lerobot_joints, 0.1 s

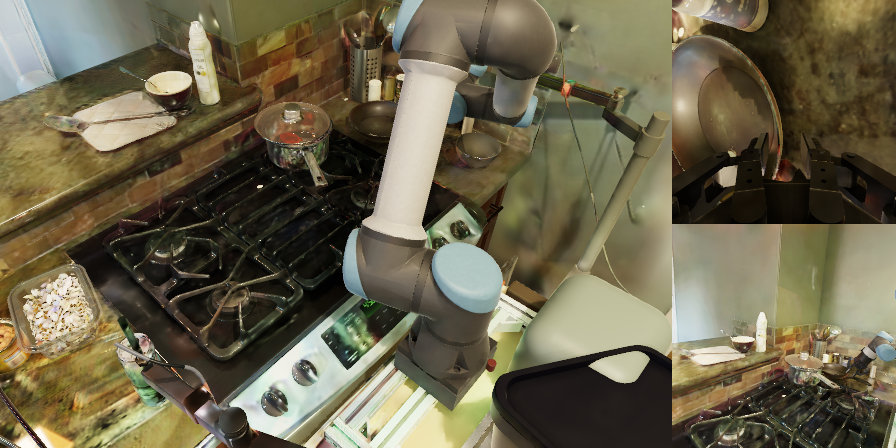R joints -248 -56 102 -146 -62 21, 505 475 252, -4 49 -87, 5 -87 -49, 30. Camera -534 -210 1052, 52 50 -69, 69 -72 0
{"j1.pos": -248.0, "j2.pos": -55.9, "j3.pos": 101.9, "j4.pos": -145.8, "j5.pos": -61.9, "j6.pos": 20.9, "grip.pos": 36}

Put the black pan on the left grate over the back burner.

{"j1.pos": -247.1, "j2.pos": -54.2, "j3.pos": 101.2, "j4.pos": -147.5, "j5.pos": -62.1, "j6.pos": 21.8, "grip.pos": 32}
